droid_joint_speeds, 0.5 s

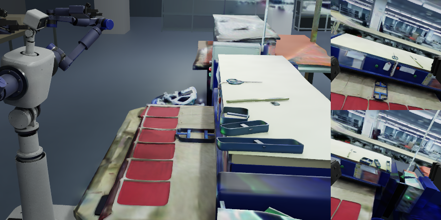R joints -26 -7 157 -128 114 107 30, 244 -498 805, 100 2 0, 2 -95 30, 82. L joints -60 48 -53 -136 -83 125 -96, 279 415 754, 100 -1 -1, -1 -95 31, 82. Base. Head 0 27. Camera 900 -1831 993, -10 93 -34, 99 10 0

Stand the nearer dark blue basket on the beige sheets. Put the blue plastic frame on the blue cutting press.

[0.00, 0.00, 0.00, 0.00, 0.00, 0.00, 0.00, 0.00, 0.00, 0.00, 0.00, 0.00, 0.00, 0.00, 0.00, 0.00, 0.050, 0.007, 0.000, 0.00, 0.00]
